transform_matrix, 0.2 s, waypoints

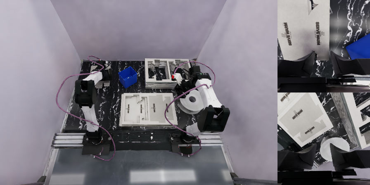R 285 -275 168, 24 40 -88, 85 -53 -1, 55. L 495 298 54, 60 4 -80, 8 -100 0, 60. Camera -191 35 956, 52 -2 -85, 0 -100 2
right matrix: 0.467 0.850 0.242 0.285 0.750 -0.526 0.402 -0.275 0.469 -0.007 -0.883 0.168; gripper: 0.055
left matrix: 0.799 0.076 0.596 0.495 0.063 -0.997 0.042 0.298 0.597 0.004 -0.802 0.054; gripper: 0.060

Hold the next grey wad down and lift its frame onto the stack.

right matrix: 0.460 0.854 0.242 0.286 0.755 -0.520 0.400 -0.275 0.467 -0.001 -0.884 0.168; gripper: 0.054
left matrix: 0.812 0.074 0.580 0.489 0.065 -0.997 0.036 0.298 0.581 0.009 -0.814 0.068
